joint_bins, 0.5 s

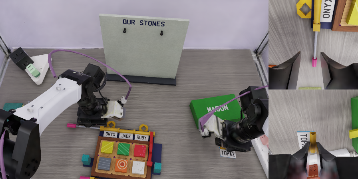R joints -3 85 65 -68 -18 -85, 252 -299 118, 4 30 -95, 99 -12 0, 12. L joints -23 120 94 -60 10 72, 374 152 57, -1 -19 -98, -100 9 0, 37. Camera -11 2 861, 54 -1 -84, -1 -100 1

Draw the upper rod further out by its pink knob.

128 128 128 128 128 128 0 130 132 114 144 123 131 110
